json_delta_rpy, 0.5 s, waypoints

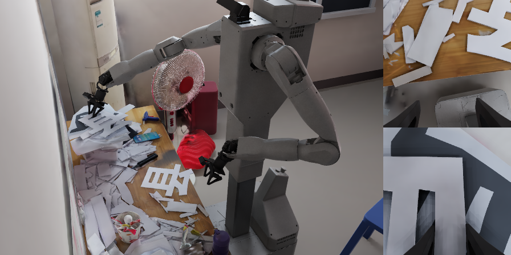R 725 -512 259, 56 34 -76, 48 -87 -3, 32. L 284 124 136, 53 -10 -84, -19 -98 0, 58. Base. Head 0 60. Camera 899 1389 1411, -32 -76 -56, -92 39 0

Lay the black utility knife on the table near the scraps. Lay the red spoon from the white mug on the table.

{"right": {"position": {"x": 0.0, "y": 2.1, "z": -0.2}, "rotation": {"roll": 0.3, "pitch": 0.0, "yaw": 0.3}, "grip": 0.58}, "left": {"position": {"x": 0.0, "y": 0.1, "z": 0.0}, "grip": 0.44}, "base": {"forward": -0.1, "left": 0.0, "turn_left": 0.0}}
